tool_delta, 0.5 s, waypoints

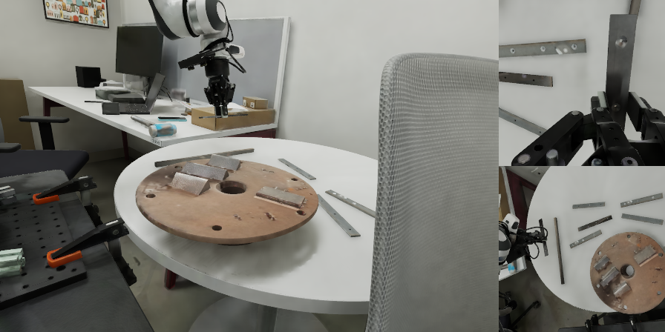R -76 152 885, 15 98 -16, -68 22 70, 22. Camera 298, 3 34 94, 100 -9 0

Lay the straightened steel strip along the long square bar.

R442562578506503511478
